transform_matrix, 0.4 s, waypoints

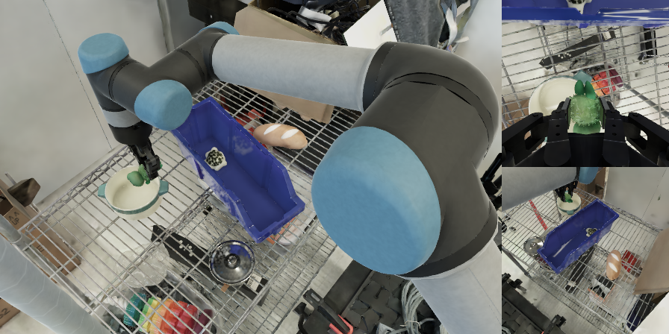R 763 200 143, -7 1 -100, -99 15 7, 32. Camera 262 404 825, 40 -42 -81, -72 -69 0
matrix: -0.152 -0.986 -0.068 0.763 -0.988 0.152 0.008 0.200 0.002 0.069 -0.998 0.143; gripper: 0.032

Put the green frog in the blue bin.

matrix: -0.142 -0.990 -0.013 0.759 -0.990 0.142 0.003 0.192 -0.002 0.013 -1.000 0.160; gripper: 0.017
